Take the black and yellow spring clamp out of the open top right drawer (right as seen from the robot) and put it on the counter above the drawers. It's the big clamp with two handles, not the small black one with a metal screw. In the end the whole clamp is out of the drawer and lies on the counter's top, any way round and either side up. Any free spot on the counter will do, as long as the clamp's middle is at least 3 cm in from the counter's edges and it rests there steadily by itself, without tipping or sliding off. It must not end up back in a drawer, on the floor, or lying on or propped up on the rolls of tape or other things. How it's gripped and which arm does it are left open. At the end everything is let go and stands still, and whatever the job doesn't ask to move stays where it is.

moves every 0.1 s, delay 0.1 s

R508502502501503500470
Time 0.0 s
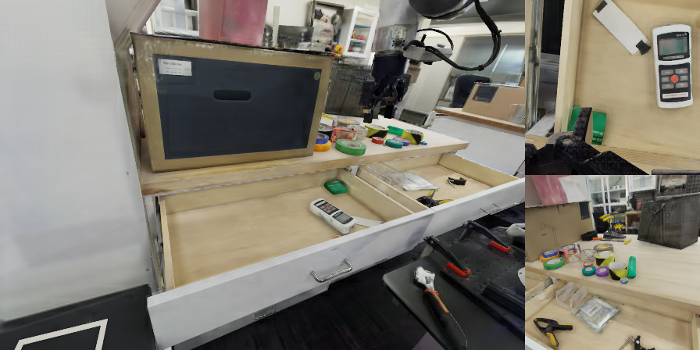C528 R584535403512599496416508447085e657429326

R516504505501506501470
R537511511503515502474
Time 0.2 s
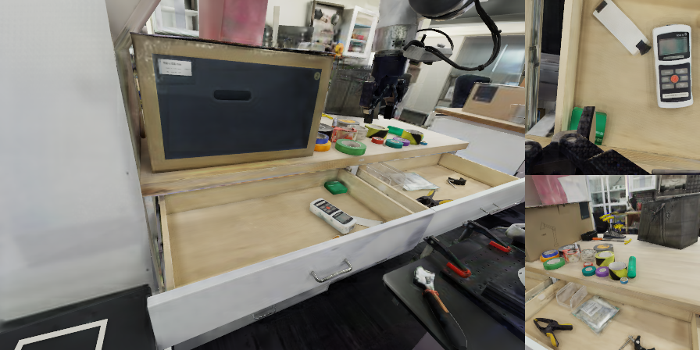C528 R584536403512599495415508447077e657429326

R555517516506524504483
R568522517509534505492
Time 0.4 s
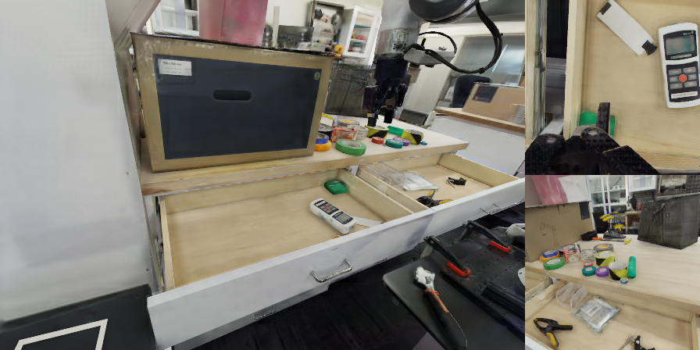C528 R588538405511599495412508453059e657429325

R574525515511540506500
R571526511513544505500
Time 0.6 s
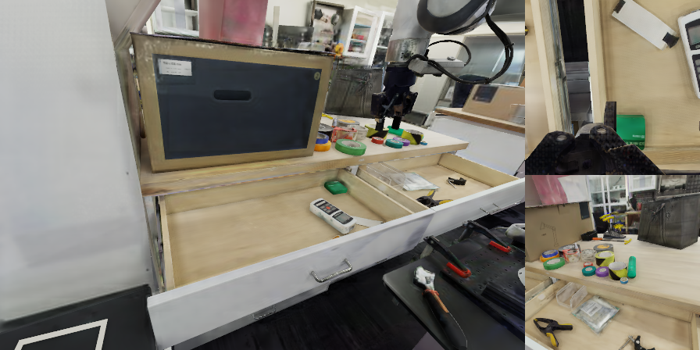C528 R598542410509600497405507469055e660429323

R567527509514545504500
R563529508514545502500
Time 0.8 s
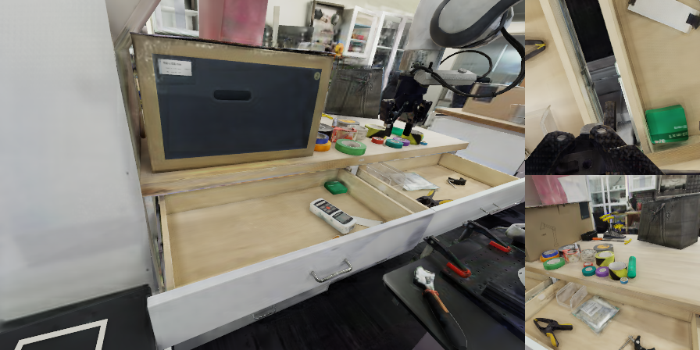C528 R608546412506600501401506491055e662429320

R561531509514545500500
R559534509514546498500
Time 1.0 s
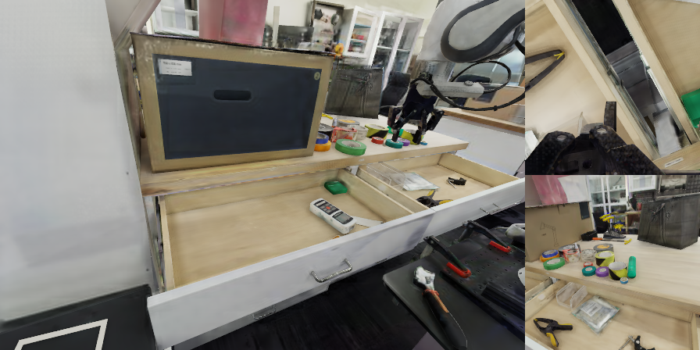C528 R617551414506600505401505515055e663429318

R557536510514546497500
R556542511513545495500
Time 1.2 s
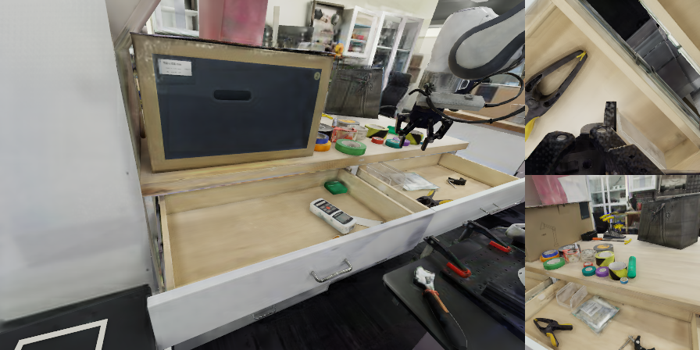C528 R627556416509599510408504538055e662429318

R555547513512545495500
R555557515510543494500
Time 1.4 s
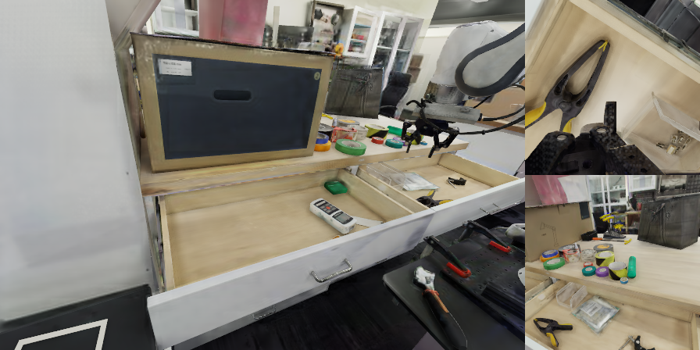C528 R636561418515598515419504559055e660429320

R554565516509541495500
R547569517506529498500
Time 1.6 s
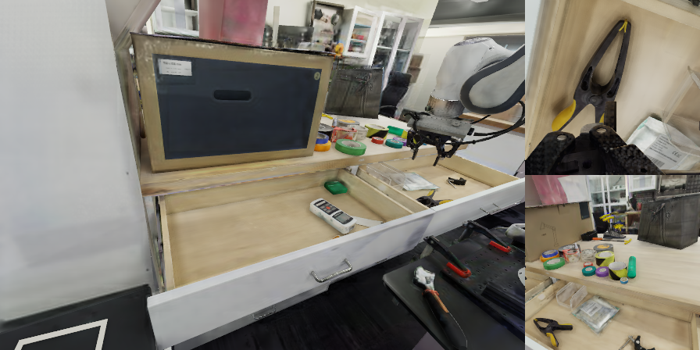C528 R645569419523596517434503575055e659429327

R540571519503519501500
R527560519501511502500
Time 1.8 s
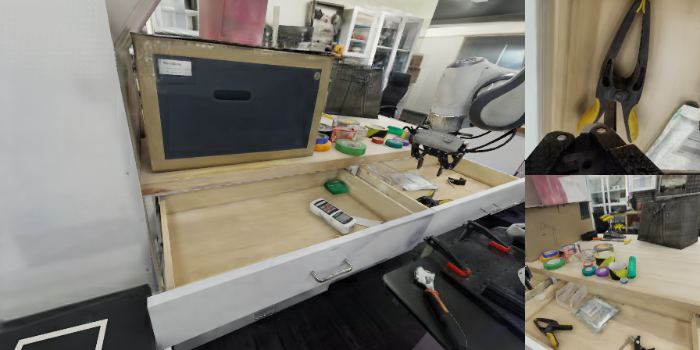C528 R653578421528594517445502583055e661431337

R517549518500506503500
R507530515500504503500
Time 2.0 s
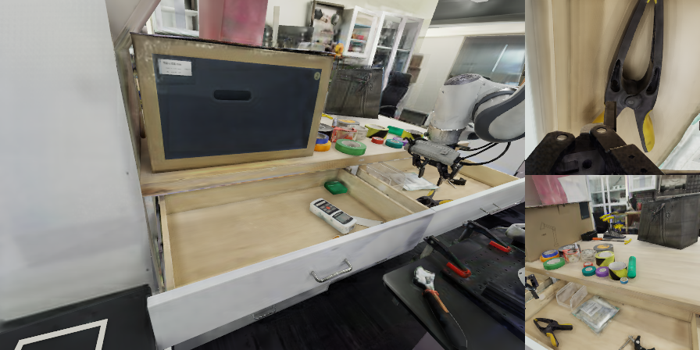C528 R659587422529595515449502586055e664434348

R501516511501502502500
R499505509
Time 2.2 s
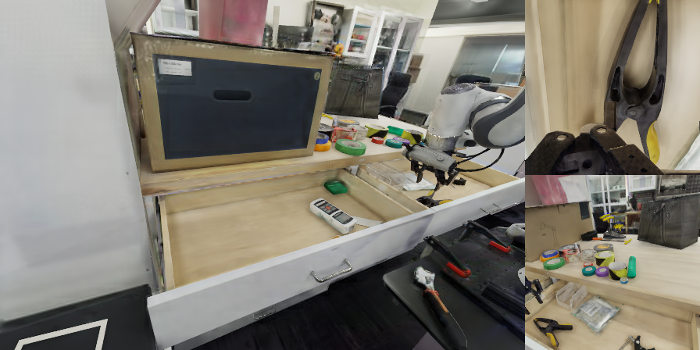C528 R660592423528595514451502587055e666436355

R499500506
R500499505
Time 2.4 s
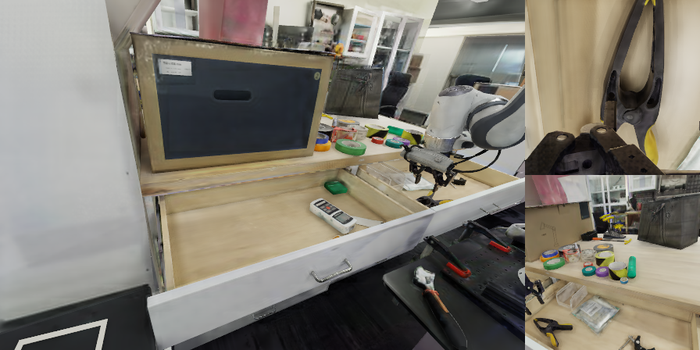C528 R660593424528595514451502587055e667437356

R500499504
R500500503
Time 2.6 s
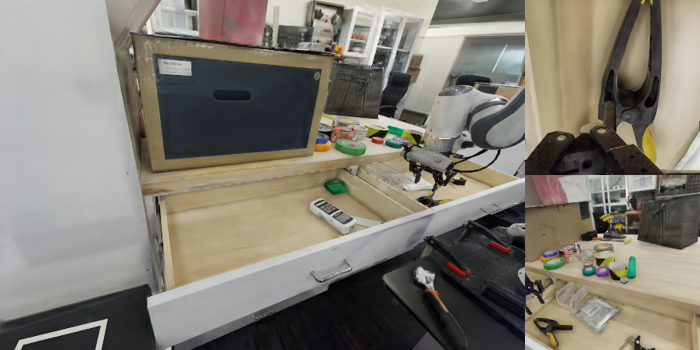C528 R659593425528595514451501587055e667437357

hold
hold
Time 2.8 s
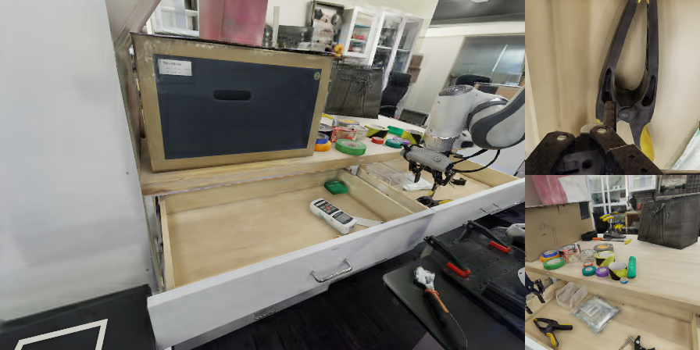C528 R659592425527595515451500587055e667437357

hold
hold
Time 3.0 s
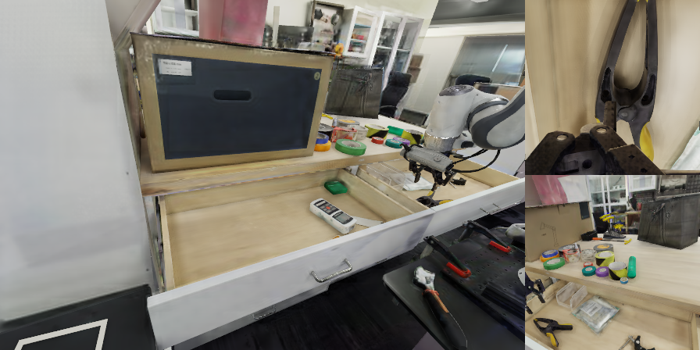C528 R659592425527595515451500587055e667437357

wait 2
R500506502500500500476
R500511505500501500476
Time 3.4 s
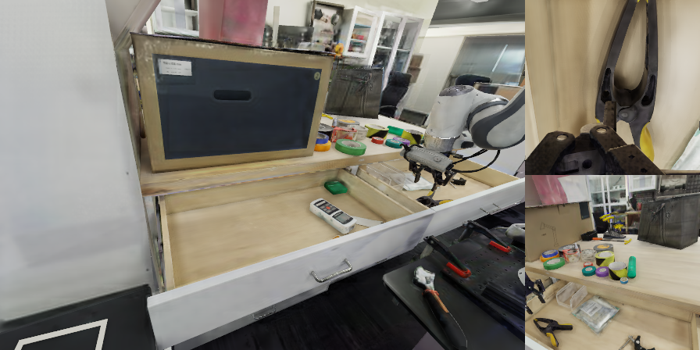C528 R659593425527595515451500587054e667437357

R501523509500502500479
R502533512499503500488
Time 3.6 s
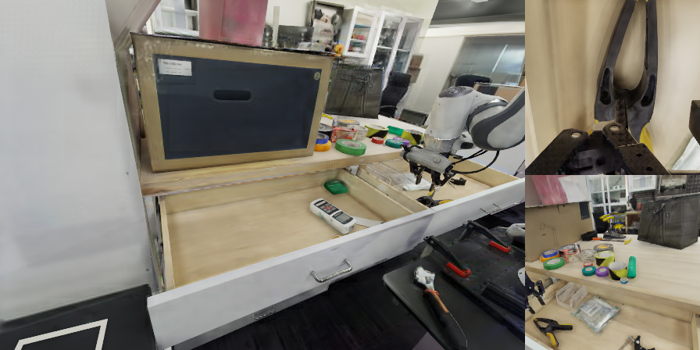C528 R660594426528595515452500588038e667438359

R503540512
R504542511
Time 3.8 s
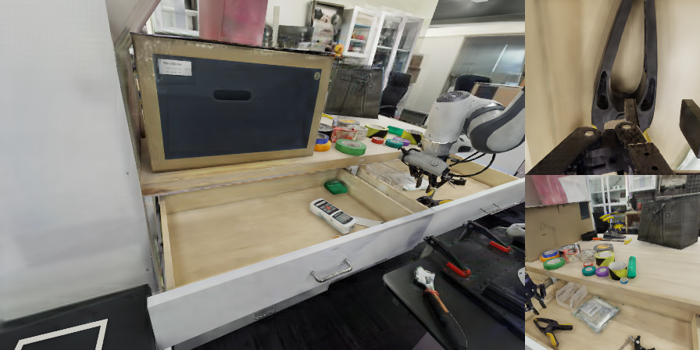C528 R661598427528595515453500588031e668441363

R503536508
R502528506
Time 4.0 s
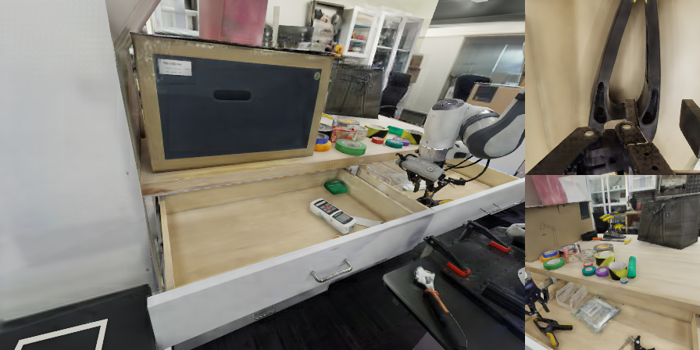C528 R662604428528595514454500589031e670444368

R502521505
R502516505
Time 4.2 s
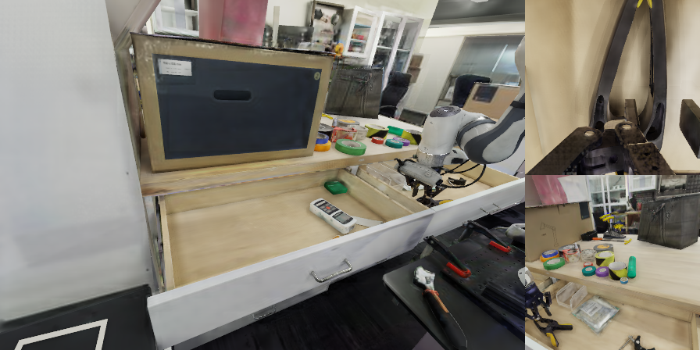C528 R663608429528595513454501589031e671448373

R502514504
R501513503
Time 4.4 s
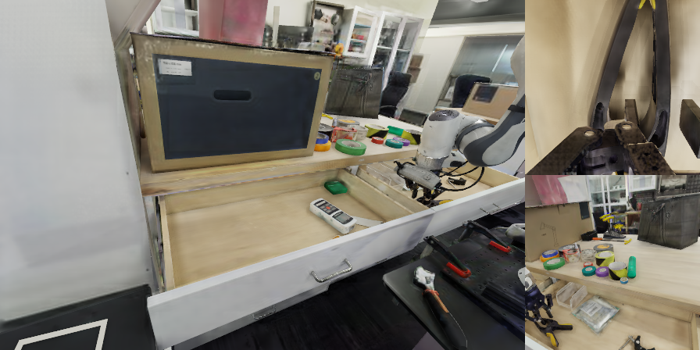C528 R664611429528595513454501589031e671450375

R500508502
R498505502
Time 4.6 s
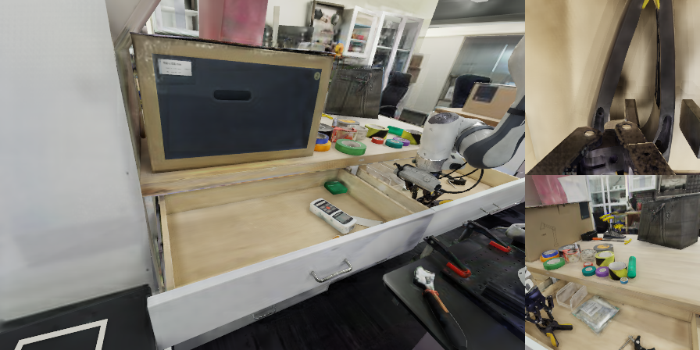C528 R664613429528595513454501589031e671451376

R497501502
R497499502
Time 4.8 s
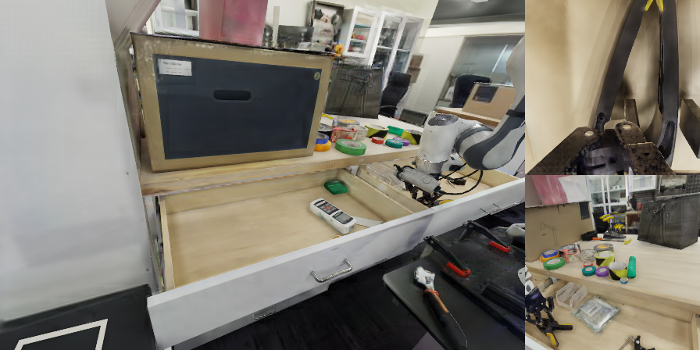C528 R665614429528595513454501589031e671452377

R497498502
R498498501
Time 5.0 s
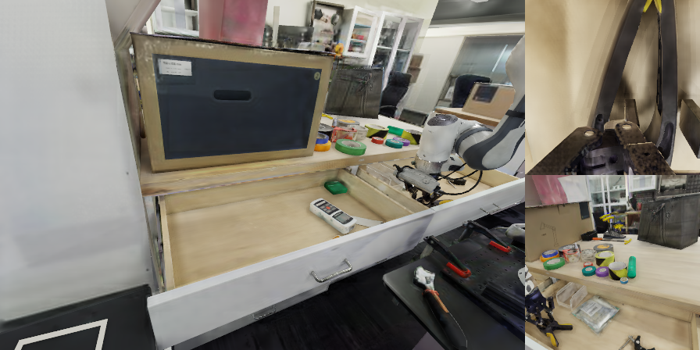C528 R664614429528595513454501589031e671452377

R498498501
hold
